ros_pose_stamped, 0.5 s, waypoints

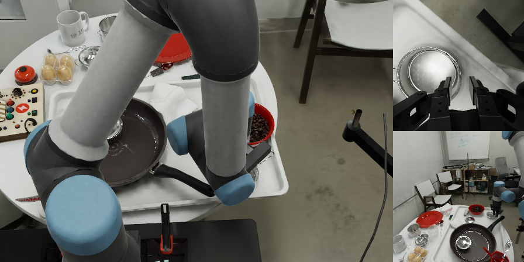R 283 -285 64, 1 0 -100, -69 73 0, 24. Camera -393 -163 1084, 63 -3 -77, -5 -100 0
pose: {position: {x: 0.2828, y: -0.2850, z: 0.0643}, orientation: {x: -0.370, y: 0.929, z: -0.001, w: 0.003}}
gripper: {position: 0.0236}

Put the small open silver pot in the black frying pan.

pose: {position: {x: 0.2895, y: -0.2813, z: 0.0622}, orientation: {x: -0.274, y: 0.962, z: 0.001, w: 0.002}}
gripper: {position: 0.0239}
